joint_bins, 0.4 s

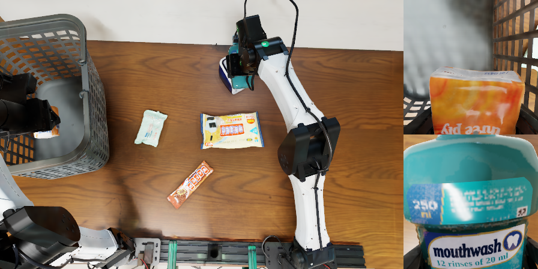R joints 17 143 137 -57 5 9, 566 -83 129, 46 5 -89, 14 -99 1, 68. L joints 36 97 103 -84 12 23, 296 420 264, 29 -4 -96, 18 -98 10, 53. Camera 69 44 819, 35 0 -94, 3 -100 1

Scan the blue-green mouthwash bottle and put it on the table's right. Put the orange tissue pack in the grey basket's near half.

127 128 127 128 128 127 167 125 135 90 156 126 123 126
